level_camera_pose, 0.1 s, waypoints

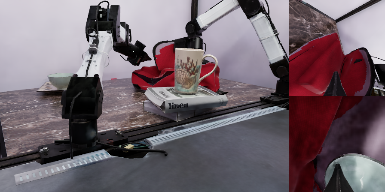R 222 221 1099, -6 90 -43, -63 30 71, 0. L 20 132 1216, 70 36 62, 49 -87 -4, 0. Camera 269, 0 25 97, 100 1 0
R556555525494590457437530571000 L505533554570536562549413496000

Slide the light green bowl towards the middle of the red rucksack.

R556555525494590457437530572000 L510539557571535561549413494000
